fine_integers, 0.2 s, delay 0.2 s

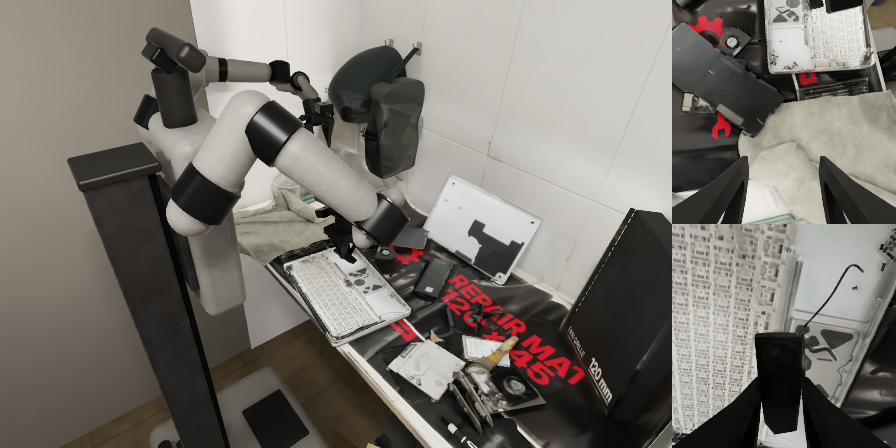R 333 -39 104, 2 1 -100, 100 6 2, 25. L 435 225 300, -10 -52 -85, -98 19 0, 44. Camera -199 -740 802, 48 67 -56, 81 -58 0
33271,-3871,10445,21529,22775,392,2547,43500,22533,29991,16984,-20617,4824,4412

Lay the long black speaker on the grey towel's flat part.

32896,2697,10440,21396,22977,277,1012,43502,22534,29993,16998,-20618,4834,4478
